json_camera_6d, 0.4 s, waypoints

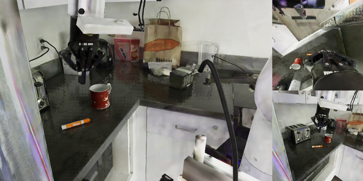R -150 -31 631, -14 92 37, -76 14 -64, 0. Camera 539, 0 -91 -42
{"arm": {"position": [-0.150, -0.031, 0.631], "rotation": [0.637, 0.376, -0.673, -0.757, 0.142, -0.638], "gripper": 0.000}}

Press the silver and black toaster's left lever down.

{"arm": {"position": [-0.291, -0.022, 0.739], "rotation": [0.764, 0.517, -0.386, -0.573, 0.269, -0.774], "gripper": 0.000}}
